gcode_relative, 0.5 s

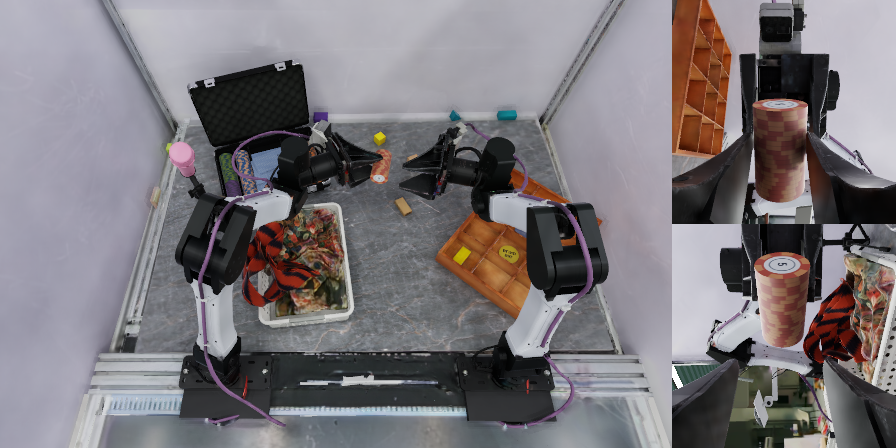R 383 -95 230, 25 97 -1, -3 0 -100, 63. L 416 -27 227, 40 -92 -3, 3 -2 100, 39. Camera -155 38 960, 49 3 -87, 1 -100 -2

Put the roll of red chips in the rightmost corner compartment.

T1 G91 G1 X0.0 Y0.0 Z0.0 A0.0 B0.0 C0.0 S62.6
T2 G91 G1 X0.5 Y0.0 Z-0.7 A0.0 B0.3 C-0.3 S20.1
